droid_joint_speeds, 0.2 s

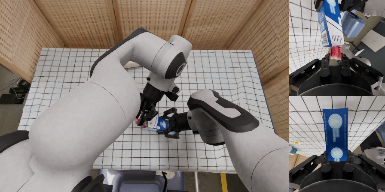R joints -3 5 7 -147 67 125 -9, 399 -74 125, -7 76 -64, -100 -8 1, 50. L joints -25 28 -6 -90 2 67 -5, 398 23 240, -67 39 -63, -74 -44 51, 34. Camera 255 -5 857, 36 2 -93, 8 -100 1

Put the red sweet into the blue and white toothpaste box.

[0.00, 0.00, 0.00, 0.00, 0.00, 0.00, 0.00, 0.88, -0.01, 0.05, 0.00, 0.03, -0.01, 0.00, -0.01, 1.00]
